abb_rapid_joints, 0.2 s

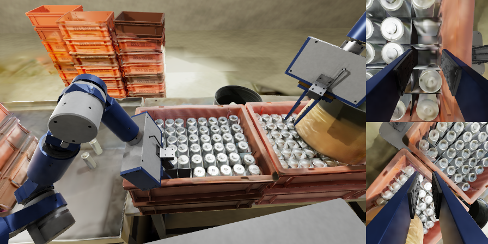R joints 21 34 7 -91 118 106 -81, 379 -356 411, -6 27 -96, 82 56 11, 16. L joints -131 -113 149 -107 -42 119 5, 358 -21 276, -4 -36 -93, -99 13 -1, 37. Torso joints 548. Base. Head -12 46. Camera 118 -11 721, 69 -14 -71, -20 -98 1
T_ROB_R: MoveAbsJ [20.8,34.2,6.9,-91.4,118.0,105.6,-80.9], vmax, fine, tool0;
T_ROB_R: g_MoveTo 15.9;
T_ROB_L: MoveAbsJ [-131.1,-112.6,148.6,-106.8,-42.0,119.0,5.2], vmax, fine, tool0;
T_ROB_L: g_MoveTo 37.3;
Set_torso [548.4];
Set_base [0.0,0.0,0.0];
Set_head [-11.5,45.7];

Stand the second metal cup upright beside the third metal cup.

T_ROB_R: g_MoveTo 15.0;
T_ROB_L: MoveAbsJ [-130.9,-112.2,148.5,-107.6,-42.1,119.2,5.0], vmax, fine, tool0;
T_ROB_L: g_MoveTo 38.4;
